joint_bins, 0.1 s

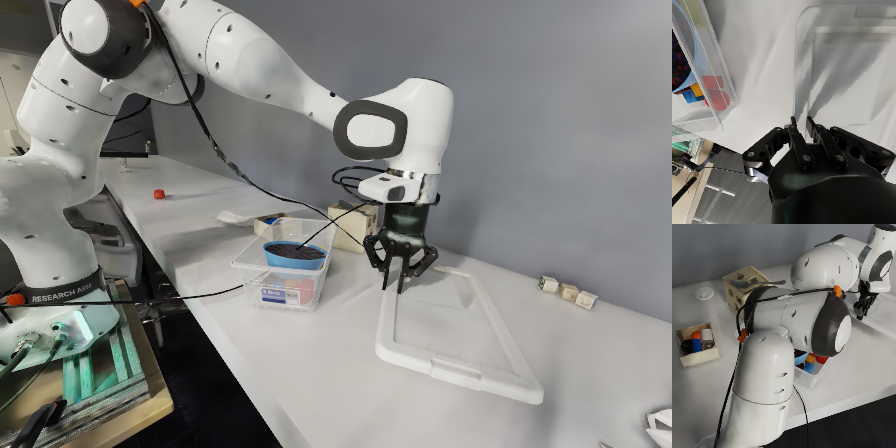R joints -36 32 -17 -85 10 113 96, 451 -526 108, -4 3 -100, 50 -87 -4, 24. Camera 63 -749 370, 67 67 -32, 71 -70 5

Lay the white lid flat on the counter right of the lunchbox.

128 131 128 126 129 132 127 1
